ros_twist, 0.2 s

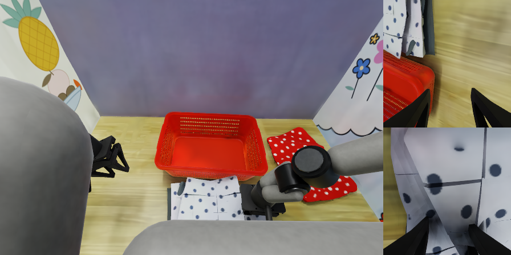R 272 -109 51, 4 6 -100, 4 100 6, 38. L 332 257 154, -1 -45 -90, -10 89 -44, 46. Base. Camera 63 58 596, 70 1 -71, 1 -100 0

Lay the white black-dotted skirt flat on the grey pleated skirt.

right_twist: {linear: {x: 0.000, y: 0.000, z: 0.000}, angular: {x: 0.00, y: 0.02, z: 0.01}}
right_gripper: {position: 0.051}
left_twist: {linear: {x: 0.005, y: -0.025, z: 0.006}, angular: {x: -0.16, y: -0.01, z: -0.01}}
left_gripper: {position: 0.046}
cmd_vel: {linear: {x: 0.000, y: 0.000}, angular: {z: 0.00}}
